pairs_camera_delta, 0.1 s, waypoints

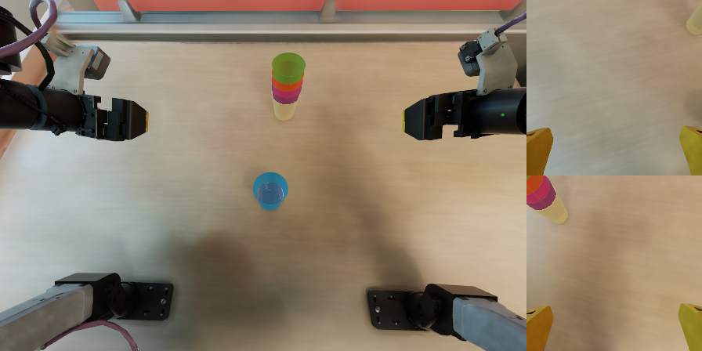R 295 -105 394, -19 -21 96, 97 -17 16, 93. L -263 -108 414, 25 -17 95, 96 19 -21, 93. Camera 553, -2 -41 -91

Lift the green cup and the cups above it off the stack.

R: position x=-70 y=-63 z=+30 rotation rx=+18.6 ry=-12.4 rz=-6.4 | L: position x=+70 y=-51 z=+32 rotation rx=+16.5 ry=+13.7 rz=+6.3
